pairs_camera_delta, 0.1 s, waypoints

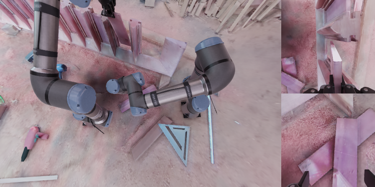R -52 -32 991, 30 2 96, 60 78 -20, 88. L -150 -428 732, 9 12 99, 34 -94 8, 12. Camera 1112, -1 -33 -94

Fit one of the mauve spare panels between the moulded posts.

R: position x=+2 y=+25 z=-4 rotation rx=-2.8 ry=+1.3 rz=+4.1 | L: position x=+0 y=+0 z=+0 rotation rx=-0.6 ry=-0.3 rz=+0.1 grip=-12
